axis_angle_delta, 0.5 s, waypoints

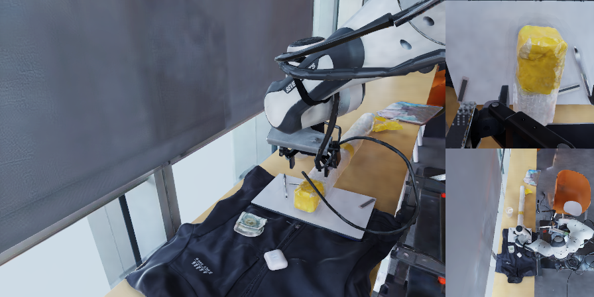R 587 -54 127, 3 -23 -97, 100 6 2, 87. Camera 338 604 514, 58 -71 -41, -79 -60 -7

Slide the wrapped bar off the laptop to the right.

position: 0.2 -1.4 -7.2; rotation: -0.64 0.28 -0.71 2.9; gripper: 8.7
